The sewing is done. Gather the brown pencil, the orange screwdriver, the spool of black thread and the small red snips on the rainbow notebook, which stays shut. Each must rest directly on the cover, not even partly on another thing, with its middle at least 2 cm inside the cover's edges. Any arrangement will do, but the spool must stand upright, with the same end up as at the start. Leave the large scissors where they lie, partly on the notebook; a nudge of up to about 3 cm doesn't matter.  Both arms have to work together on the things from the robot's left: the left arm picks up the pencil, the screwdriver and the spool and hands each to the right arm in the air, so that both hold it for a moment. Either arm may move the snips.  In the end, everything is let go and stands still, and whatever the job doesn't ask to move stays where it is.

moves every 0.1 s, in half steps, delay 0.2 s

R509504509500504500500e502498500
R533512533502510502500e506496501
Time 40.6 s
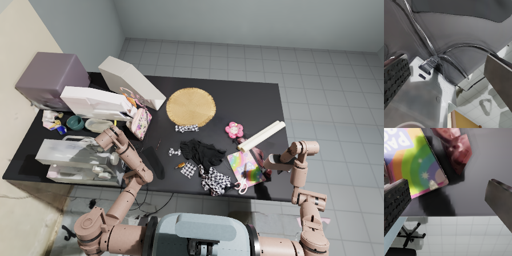C561 R621800341499600497599501490082e636765295 L416786360501600498563498423082e443754322

R572522555504522502500e514492503 L496500500
R607534566504530502500e520488502
R630544560504532500500e524484502
R641552545502532498500e526484502
R635552525500528496500e524484502
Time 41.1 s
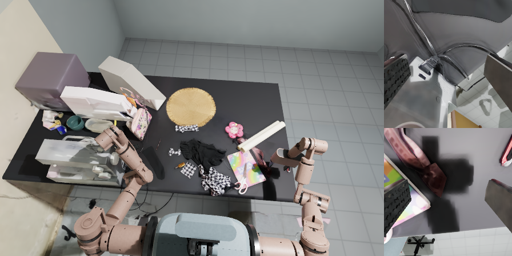C561 R639806351497600499596502472082e638764296 L416786360501600498563498423082e443754322

R607544510500520496500e518488500
R564528502500512498500e512494501
R524510500e504496500
hold
R496498504
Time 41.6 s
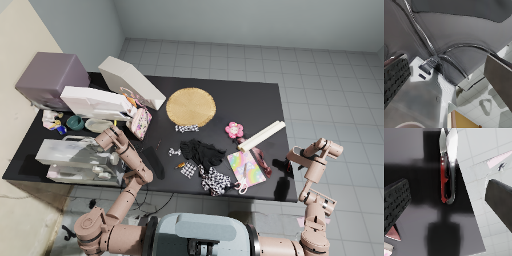C561 R665817355499600499589500454082e643761296 L416786360501600498563498423082e443754322

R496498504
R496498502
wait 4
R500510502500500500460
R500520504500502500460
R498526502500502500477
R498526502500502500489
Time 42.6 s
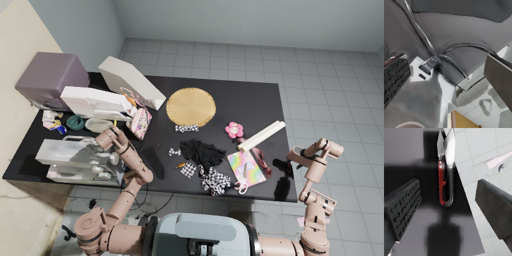C561 R666817356500600500589500454053e643761296 L416786360501600498563498423082e443754322

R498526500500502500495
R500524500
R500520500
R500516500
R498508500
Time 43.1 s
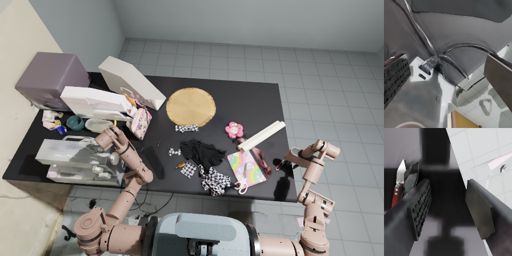C561 R665823357500600500588500453037e642762295 L416786360501600498563498423082e443754322

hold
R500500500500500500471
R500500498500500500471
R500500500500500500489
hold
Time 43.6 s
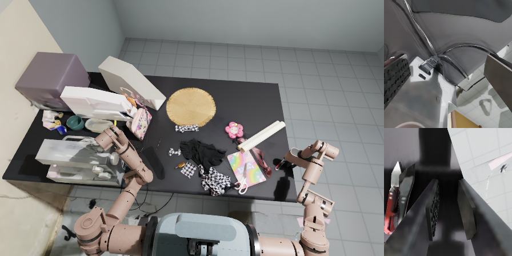C561 R665825357500600500588500453015e642763295 L416786360501600498563498423082e443754322

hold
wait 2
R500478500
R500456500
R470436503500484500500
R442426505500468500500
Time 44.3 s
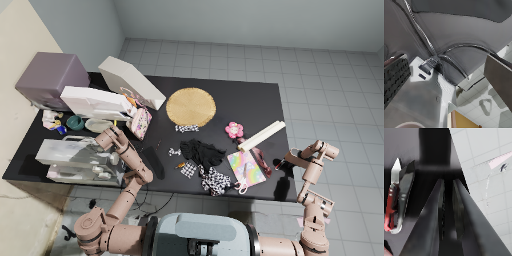C561 R665823356499600499588500453008e642763295 L416786360501600498563498423082e443754322

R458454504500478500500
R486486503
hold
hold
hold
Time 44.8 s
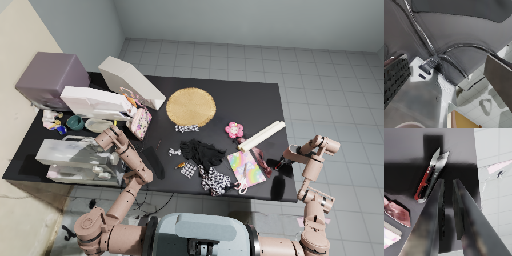C561 R657811358499600500594501466008e641760298 L416786360501600498563498423082e443754322

R492506501500518500529
R482514502500534500529
R476518500500534500510
R476518500500530500500
R480518502500528500500
R480518502500526500500
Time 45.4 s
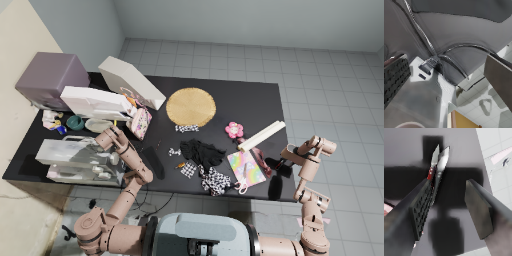C561 R655814357500600499584500446036e637762298 L416786360501600498563498423082e443754322

R482518502500522500500
R486518501500520500500
R488518501500518500500
R488518501500516500500
R490516501500512500500
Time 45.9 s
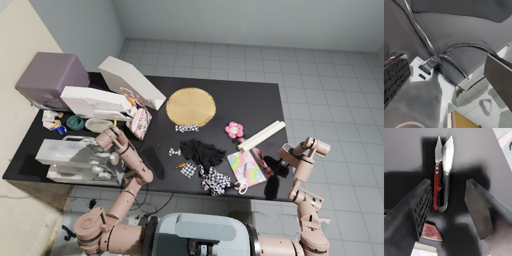C561 R650819358500600499569499428036e631765298 L416786360501600498563498423082e443754322

R492518501500508500500
R496518500
R498518498500504502500
R498516498
R500514500
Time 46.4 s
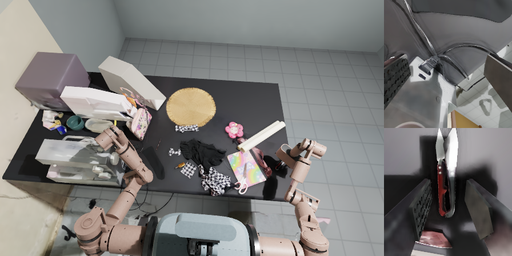C561 R649823358500600500564500423036e628767298 L416786360501600498563498423082e443754322

R500506500
hold
R498500500500500500472
R500500500500500500472
R500500500500500500489
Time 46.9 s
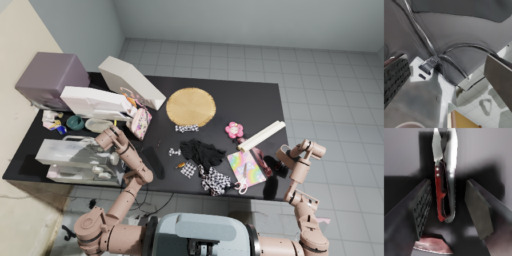C561 R649825358500600500563500423027e628768297 L416786360501600498563498423082e443754322

R500500500500500500494
R500500500500500500494
R500500500500500500494
R500478500
R500456500
R470438503500484500490
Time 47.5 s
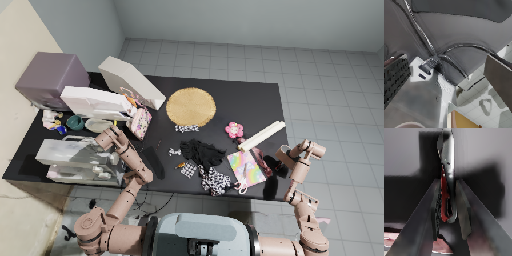C561 R649825358500600499563500423014e628767297 L416786360501600498563498423082e443754322

R440426508500468498490
R458454506502478500490
R488484503502494500490
hold
hold
